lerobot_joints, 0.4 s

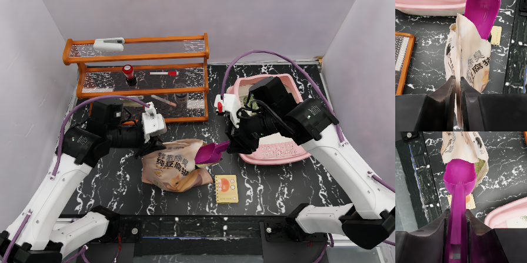R joints 39 73 89 -68 -30 -24, 171 -73 293, 11 71 -70, 97 -23 -9, 21. L joints -23 58 66 -50 42 37, 191 116 262, 23 -83 -50, -97 -22 -9, 7. Camera -166 10 934, 51 1 -86, 0 -100 -1
{"right_j1.pos": 38.9, "right_j2.pos": 73.3, "right_j3.pos": 89.0, "right_j4.pos": -68.2, "right_j5.pos": -30.3, "right_j6.pos": -23.8, "right_grip.pos": 24, "left_j1.pos": -23.4, "left_j2.pos": 58.3, "left_j3.pos": 66.0, "left_j4.pos": -50.3, "left_j5.pos": 42.2, "left_j6.pos": 36.9, "left_grip.pos": 8}

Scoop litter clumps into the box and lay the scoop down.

{"right_j1.pos": 39.7, "right_j2.pos": 58.5, "right_j3.pos": 79.6, "right_j4.pos": -72.1, "right_j5.pos": -13.9, "right_j6.pos": -18.6, "right_grip.pos": 0, "left_j1.pos": -21.2, "left_j2.pos": 58.0, "left_j3.pos": 64.4, "left_j4.pos": -53.7, "left_j5.pos": 40.3, "left_j6.pos": 38.5, "left_grip.pos": 48}
